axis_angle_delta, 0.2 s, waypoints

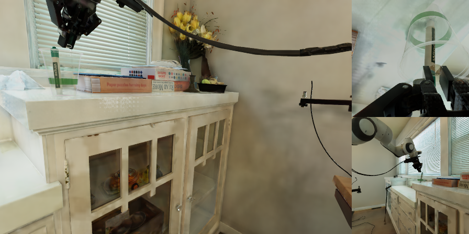R 847 200 135, 49 5 -87, -9 100 0, 16. Camera 396 509 63, 42 -89 -20, -90 -44 6

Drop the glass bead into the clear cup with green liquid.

position: -0.1 0.7 0.5; rotation: -0.59 -0.45 0.67 0.4; gripper: 0.0
